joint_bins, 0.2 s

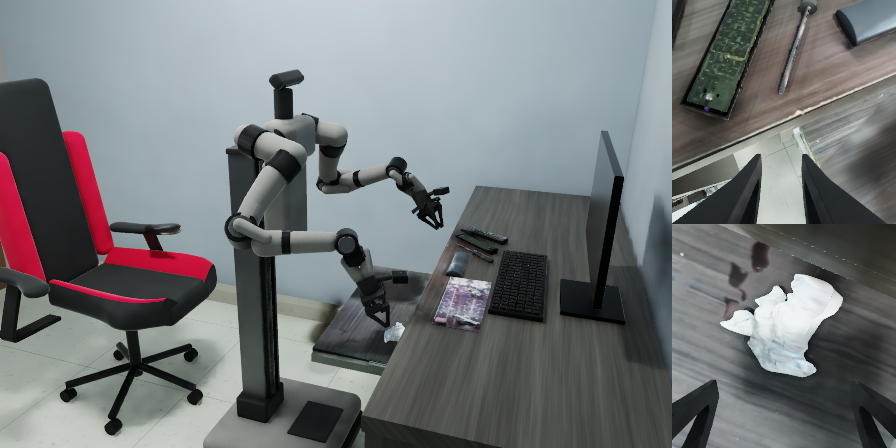R joints 13 53 1 -128 38 65 -6, 448 -269 68, 40 16 -90, 38 -92 1, 83. L joints 18 38 16 -141 18 68 -28, 493 251 165, 62 -28 -73, -41 -91 0, 25. Torso joints 701. Base. Camera 830 -1689 877, -33 88 -34, 94 35 0

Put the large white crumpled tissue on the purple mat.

116 128 107 147 112 113 117 238 128 128 128 128 128 128 128 75 128 128 128 128
